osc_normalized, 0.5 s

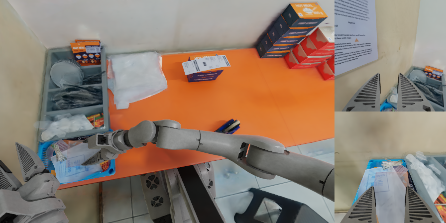R 264 428 95, 10 81 -58, 99 -13 0, 82. L 250 525 331, 83 51 -22, 52 -85 0, 48. Base. Camera 103 181 774, 35 -18 -92, -27 -96 9

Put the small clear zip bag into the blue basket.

[-0.027, -0.007, 0.041, 0.003, -0.009, 0.015, -0.79, 0.000, 0.000, 0.000, 0.000, 0.000, 0.000, 0.19, 0.000, 0.000, 0.000]
